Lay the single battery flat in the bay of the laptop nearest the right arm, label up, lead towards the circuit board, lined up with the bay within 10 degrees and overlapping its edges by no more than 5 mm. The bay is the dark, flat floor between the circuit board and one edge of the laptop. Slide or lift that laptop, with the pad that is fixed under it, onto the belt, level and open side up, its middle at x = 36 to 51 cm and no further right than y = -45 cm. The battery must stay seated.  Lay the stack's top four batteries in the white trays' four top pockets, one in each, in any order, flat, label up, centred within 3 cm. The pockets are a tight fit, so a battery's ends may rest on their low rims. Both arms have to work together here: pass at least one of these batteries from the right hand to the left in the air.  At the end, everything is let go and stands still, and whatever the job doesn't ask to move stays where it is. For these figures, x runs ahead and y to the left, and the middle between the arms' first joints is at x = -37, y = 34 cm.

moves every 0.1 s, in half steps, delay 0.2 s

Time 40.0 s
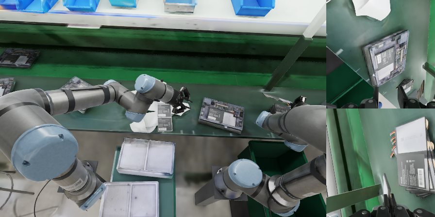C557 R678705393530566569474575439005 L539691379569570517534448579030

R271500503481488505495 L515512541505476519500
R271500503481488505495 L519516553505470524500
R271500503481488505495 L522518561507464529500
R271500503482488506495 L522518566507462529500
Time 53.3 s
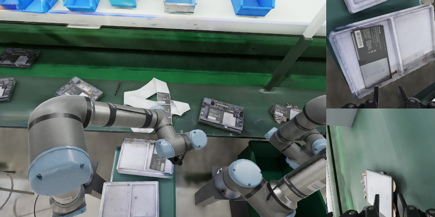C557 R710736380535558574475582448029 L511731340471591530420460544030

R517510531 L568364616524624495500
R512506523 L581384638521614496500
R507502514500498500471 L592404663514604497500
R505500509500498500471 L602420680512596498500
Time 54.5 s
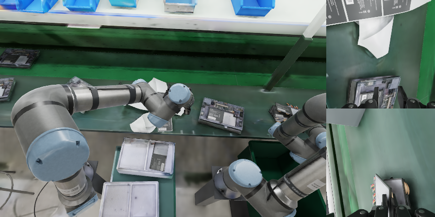C557 R715729388534558574476581447007 L542698391531584544512451586030

R479380519500500500495 L512492527502510501500
R445386512500500500495 L507496514
R395406508496498500495 L503498508
R354426506493496501495 L502500505
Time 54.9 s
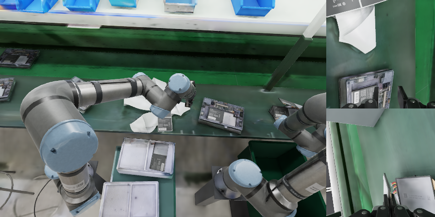C557 R715716392534558574476581447005 L545697396535584542518450585030

R319450506488494503495 L500500504
R296466505485492505495
R283480504482492506495
R275488503482490506495
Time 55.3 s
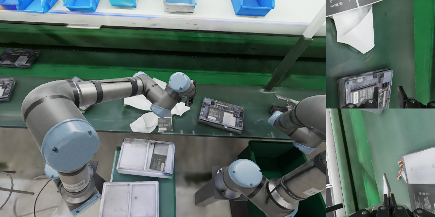C557 R697708393531561573476579444005 L545697397535584542519450584030

R273492502481490505495
R272494501481490505495
R272496501481490505495
R273496502481490505495
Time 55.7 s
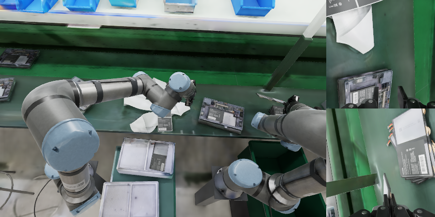C557 R670706394527568568476574437005 L545697397535584542519450584030

R274496500482490506495
R274496500482490506495
R274496500482490506495
R273496502482490506495
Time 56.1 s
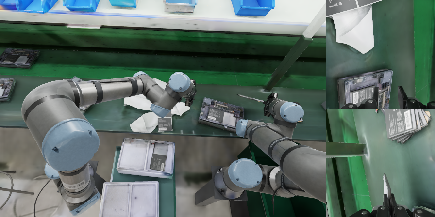C557 R642706395522574564477567429005 L545697397535584542519450584030

R273494502481490505495
R273494502481490505495
R273490504482490506495
R273490504482490506495
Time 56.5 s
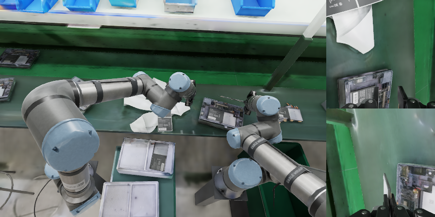C557 R614706395517580558479560423005 L545697397535584542519450585030

R288490504484490506495
R303490504484492506495
R343494501488494503495
R378494501490496502495
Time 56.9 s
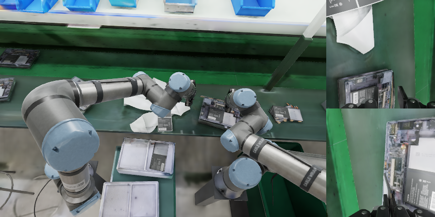C557 R587705396513585552481553418005 L545697397535584542519450585030

R422496500495496502495
R452496499
R476498501
R487498501
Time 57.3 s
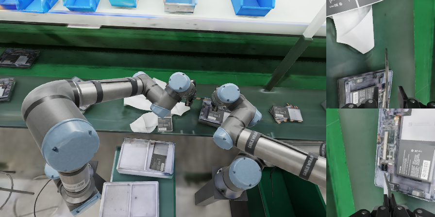C557 R574705396511587549482550415005 L545697397535584542519450584030

R493498501
R495498502
hold
hold
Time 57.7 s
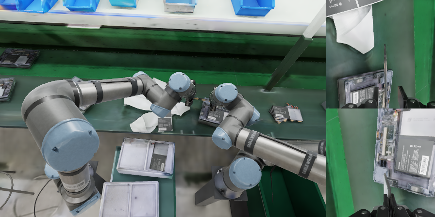C557 R573705396510587549482550415005 L545697397535584542519450584030

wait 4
L504512506
L511524511
L516540520
L521552526
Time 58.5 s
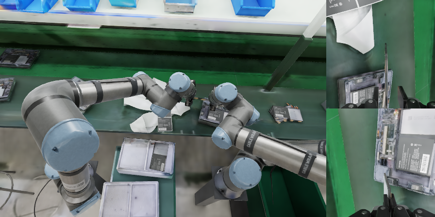C557 R572704396510587549482550415005 L545697397535584542519450584030

L521552526
L521550526
L516538520498500499492
L511526515498500499492
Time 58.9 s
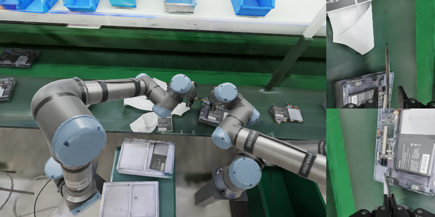C557 R572704396510587549482550415005 L548703400535584542519450584030

L507516509498500499470
L503510508500498500470
R501500498500500500514 L502506505500498500474
L500504504500498500478
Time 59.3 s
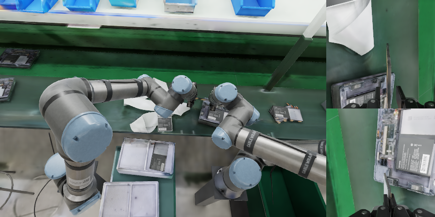C557 R572704396510587549482550415005 L549706401535584541519450585022

R501500498500500500519 L501504503500500500487
R501498498500500500519 L501502503500500500495
R508490491500500500520 L488502503501500498495
R518480484500500500513 L474500506501500498495
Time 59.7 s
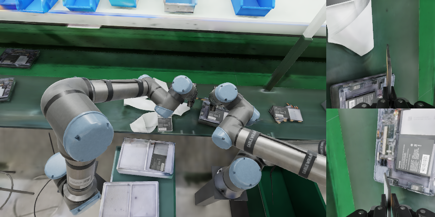C557 R572704396510587549482550415015 L549706402534584542519450585005

R540474478498502499510 L462496482500492500495
R561472474496502498508 L453492456500484500495
R605482477488502493509 L437486408500468500495
R640492481481502490507 L422480365500454500495
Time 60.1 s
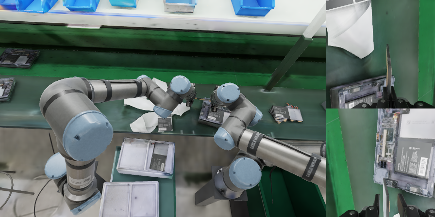C557 R575702394511587548482550415031 L546706402534584542517450585005

R676508490472502484514 L410478332500442500495
R700522495467504482514 L401476313500434500495
R712532501462504477517 L393476305502430501495
R722538505460504477514 L388478303503428499495
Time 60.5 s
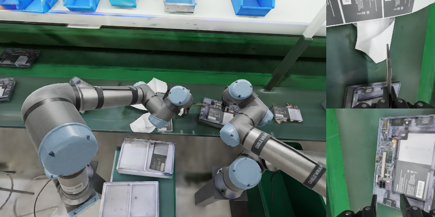C557 R593702392516590541484543411038 L537704385525584548500451587005

R725540508458504476516 L381484309504424500495
R727542507458506476514 L374492314506422500495
R727542507456506475516 L363504327508416501495
R729544508456506475514 L352514336510412502495
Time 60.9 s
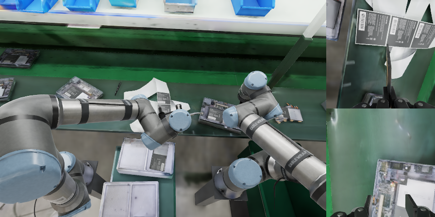C557 R620706393526593525486529405053 L524702362508584554473450582005

R731544509456506475517 L340528350514406504495
R731544509456504475515 L331540361516402504495
R731544509456504475517 L321552370517398507495
R731544509456504475515 L313560377518394508495
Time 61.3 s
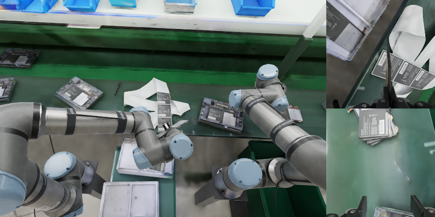C557 R647711394537593507485513402067 L507705342486582555445447565005

R724546510460504477516 L314568386518396508495
R715550511463504480513 L317576394520396509495
R699558512472504484508 L335594417517410507495
R682564516479504489506 L353612436514422508495
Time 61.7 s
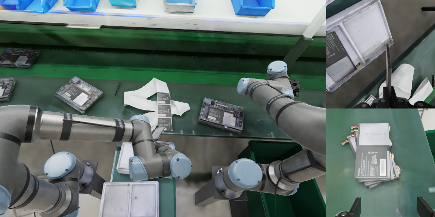C557 R674717395546588490484497401081 L485713328461578549425442531005

R658564517488502493500 L384638471510442507495
R636564516493502497500 L410660497507458505495
R605552514 L436668518505474504495
R580542512 L454668533503486503495
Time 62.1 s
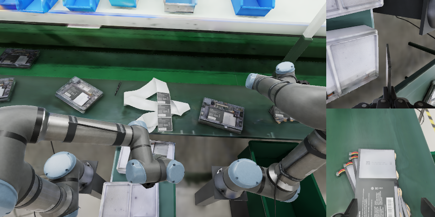C557 R695724397550585482483490402087 L469727322445574539421439504005

R551528508 L467638532501492503495
R533516505 L477608529
R518510503 L483570519
R510504502 L489542511
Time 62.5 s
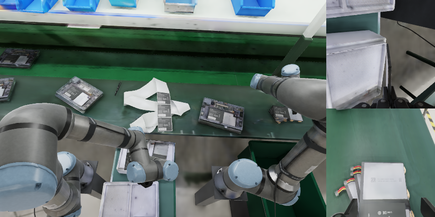C557 R704729398550585481482489402087 L464746326442573536421439498005

R506504502 L491522505
R504502502 L495510502
L496504500
L496502500
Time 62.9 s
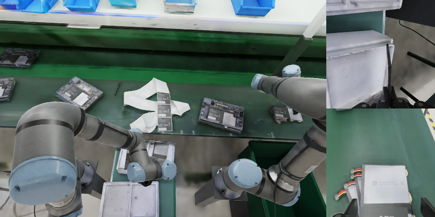C557 R705729398550585481482489402087 L464751327442573536421438498005

L496500498
hold
hold
hold
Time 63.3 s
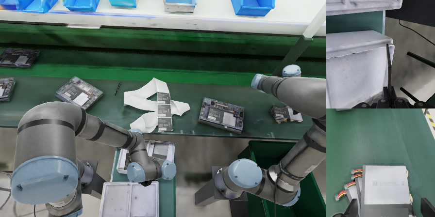C557 R705729399550585481482489402087 L463751327442573536421438498005

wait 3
R507502499 L501506509
R516506498 L501514518
R541516496 L500528535
R565524495 L499540548
R589534494500498500500 L500542541
R607540493 L500542530
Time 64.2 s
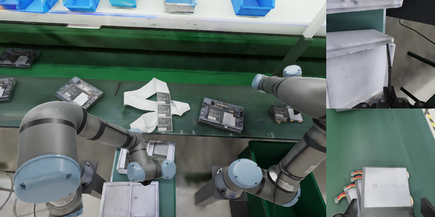C557 R707730398550585481482489402087 L463753329442573536421438498005

R605540492 L499532519
R602538491 L498524510
R574536494 L498516506
R548536494 L498510504
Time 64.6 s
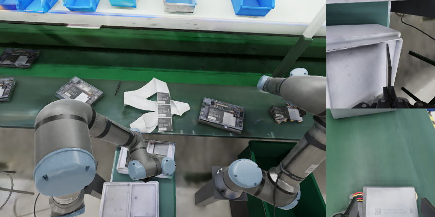C557 R720735397550584482483489402087 L463757333442573536421438498005

R527530498 L506512502500500500514
R513522499 L514514502
R505514489 L525524502500500500508
R500508478 L537534500501500498508
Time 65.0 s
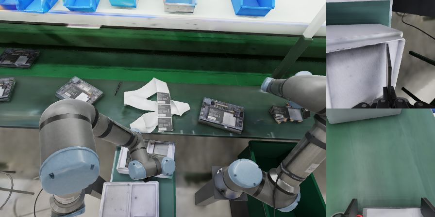C557 R726738397550584482483489402087 L463759333442573536421438498005

R497504466 L541544500501500498506
R495504456 L541552500
R495498455 L535552500
R494498452 L528550501500500500505
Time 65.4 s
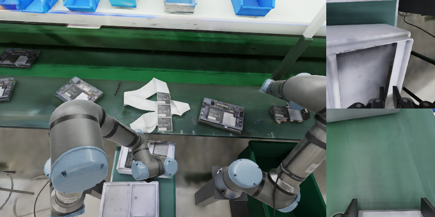C557 R726740394550584482483489402087 L467763333442573536421438498013

R496498464 L524534499
R498498475 L524516499
R494476484506498500484 L531496498
R491456490512498503484 L538480497
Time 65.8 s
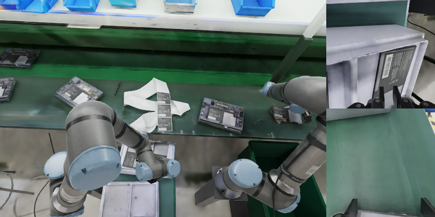C557 R726739389550584482483489402087 L471768333442573536421439498017

R478448486538496507472 L528450495
R465446481560494512472 L518424493498500499500
R448458474587492520471 L500408506483496489505
R437468469609490524477 L484402523468492478505
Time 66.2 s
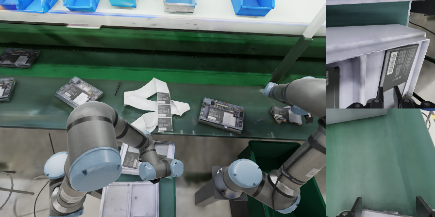C557 R724735387549587490484497401071 L474764333442573536421438498018

R428476465623488528474 L473414543453490467511
R422478463631488529478 L464426554441486460511
R424476464625488527474 L469446552447488462508
R427476463618488524478 L474460546455490468506
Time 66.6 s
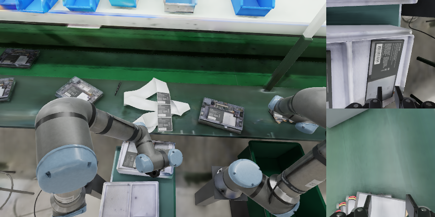C557 R717733383538586532485540410048 L472753336448582523416446504023

R440480468594490520485 L484476532470494479500
R451484473572492515489 L491486520482496486500
R467490482545496511500 L495494511492498492500
R479494489526498506500 L498498506
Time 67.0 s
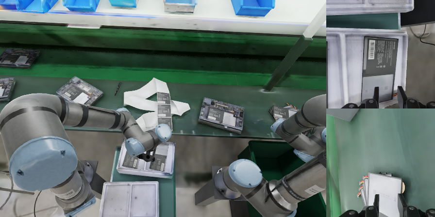C557 R710730380530568567483573434027 L470749340458590506410457509029

R489498495514498504500
R494502498506500502500
hold
hold
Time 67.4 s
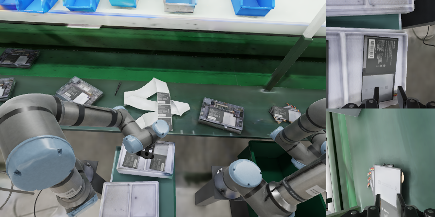C557 R707729378527558577482581445026 L469748341460591504409459509029

hold
hold
hold
hold
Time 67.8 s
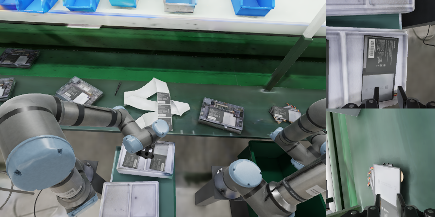C557 R706729378526558577481582445026 L469748341460592504409460509029

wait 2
R508510501503498499500 L516486498502510501500
R514522502 L531474498504520500500
R526542505505496498500 L573438496512546498500
R535560504508496497500 L610406497518570494500
R535556515508496497500 L643376495524590495500
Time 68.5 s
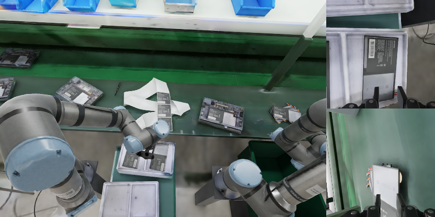C557 R707731378526557578481582446026 L471746341460591507410459513029

R530548526505498498500 L665358494527604492500
R525532534 L674352504529610493500
R519520538 L678352515527612492500
R513512531 L674360541525610493500
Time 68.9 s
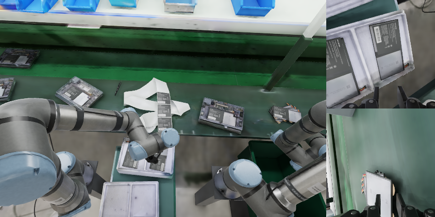C557 R711738380526555579483583448026 L488732341469590530420459543029

R508506523 L669370563522608494500
R505502513500500500474 L659386597519604495500
R503500508500500500474 L650398624515600495500
R503484508500500500474 L639414654512596498500
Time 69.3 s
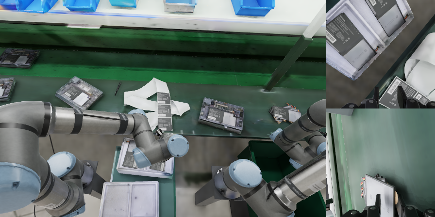C557 R713739384525555580483584448026 L509716346491587548445456571029

R502468510 L631424677509594499500
R506446518500500500485 L626430695509592499500
R509428525501500498487 L622434704507590499500
R513418536501500498489 L615440696507584499500
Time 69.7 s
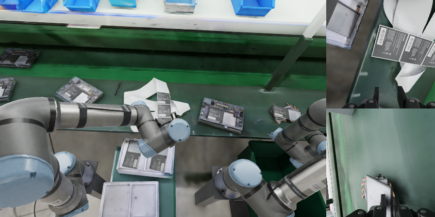C557 R713737385525555579483583448011 L526706365512586550476453585029

R515412546501500498490 L606444686507580499500
R512398538500500500492 L584454651504564500500
R508384527500500500494 L565464619504550500500
R476382516500500500495 L543476579503532499500
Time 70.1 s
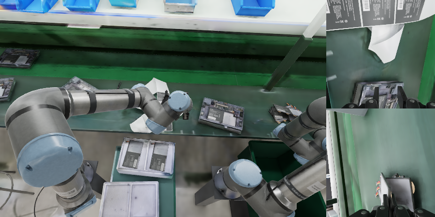C557 R715728389525555579483583448005 L540700387529584545507451587029

R444388509500500500495 L525484548503520499500
R396406506496498500495 L513492525500510500500
R355426504493498501495 L505494513
R320448504488496503495 L503496508
